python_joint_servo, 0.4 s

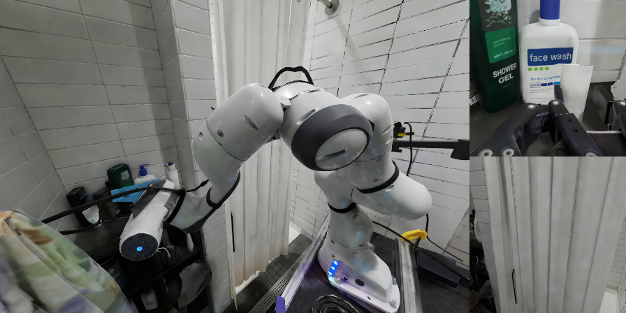R joints 79 38 -36 -104 -83 128 -46, 624 403 225, 92 -32 -20, -33 -94 1, 38. Camera -9 530 575, 67 -67 -33, -71 -70 -4
arm.servo_j([1.379, 0.655, -0.630, -1.812, -1.440, 2.240, -0.810])
arm.gripper.move(0.038)

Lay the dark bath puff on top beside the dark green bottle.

arm.servo_j([1.376, 0.646, -0.628, -1.805, -1.436, 2.242, -0.815])
arm.gripper.move(0.045)
